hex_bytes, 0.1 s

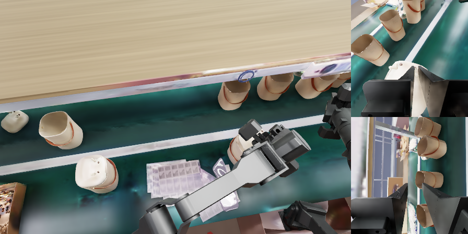R 490 529 346, 22 34 91, 9 93 -37, 25. L 305 622 245, 44 66 61, 67 21 -71, 5. Camera 822, 0 88 47, 100 0 0

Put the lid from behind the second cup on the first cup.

800800800800800800B557F47FE80D800800800FFF
